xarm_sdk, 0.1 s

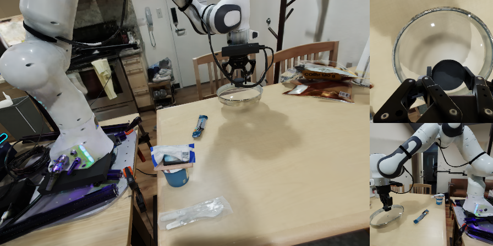R 638 179 127, 0 -1 -100, -91 41 0, 55. Camera 316 -581 475, 5 84 -54, 97 -17 -17
arm.set_servo_cartesian([638.1, 179.3, 126.9, -179.8, -0.3, -114.2])
arm.set_gripper_position(529)

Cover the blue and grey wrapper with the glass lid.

arm.set_servo_cartesian([638.2, 180.1, 131.2, -180.3, 0.0, -113.7])
arm.set_gripper_position(148)
